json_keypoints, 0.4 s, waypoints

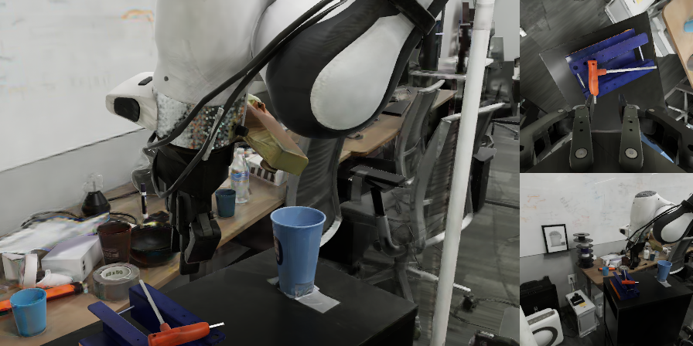R 522 163 202, 26 -17 -95, 76 -57 31, 35. Camera 146 630 493, 48 -82 -31, -86 -51 0
{"arm": {"points": [490.8, 183.9, 315.6, 501.5, 179.0, 193.1, 543.2, 147.4, 210.3]}}

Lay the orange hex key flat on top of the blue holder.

{"arm": {"points": [485.3, 184.9, 337.7, 491.5, 179.7, 214.8, 534.5, 148.9, 230.7]}}
